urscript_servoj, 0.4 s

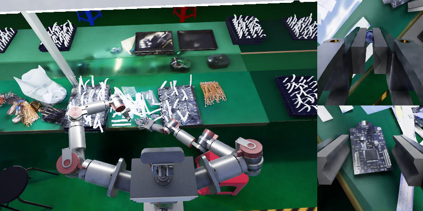R joints 151 -112 -119 -23 20 29 -10, 480 173 18, 54 60 -60, 79 -60 11, 49. L joints -3 60 18 -77 -98 65 -10, 483 261 62, 7 -8 -99, -79 -61 0, 6. Camera -189 8 1344, 52 0 -85, -4 -100 -2
servoj([2.6352, -1.9570, -2.0757, -0.4064, 0.3435, 0.5080, -0.1728]) # right
rq_move(105) # right
servoj([-0.0604, 1.0505, 0.3146, -1.3502, -1.7024, 1.1395, -0.1789]) # left
rq_move(235) # left

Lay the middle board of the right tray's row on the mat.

servoj([2.6315, -1.9505, -2.0738, -0.4552, 0.3273, 0.5491, -0.1577]) # right
rq_move(107) # right
rq_move(255) # left
